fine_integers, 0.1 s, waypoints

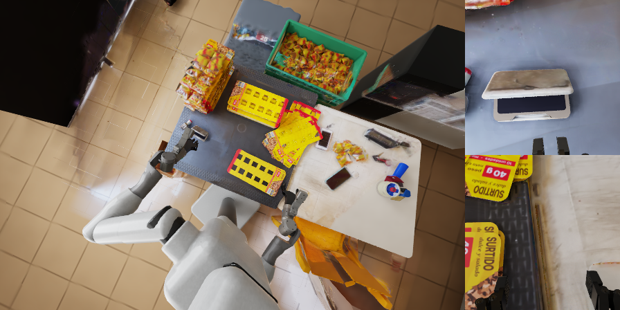R 408 -142 41, 72 19 -66, 30 -95 5, 72. L 228 461 89, 59 14 -80, 23 -97 0, 13. Camera 252 190 983, 7 6 -100, 68 -74 0
40825,-14150,4101,-27561,-4602,-12526,7240,22779,46092,8867,-28908,-3414,-9711,1274

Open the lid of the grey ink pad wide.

40646,-13790,3832,-27583,-4610,-12504,7240,22871,46502,9305,-28994,-3247,-9748,1174
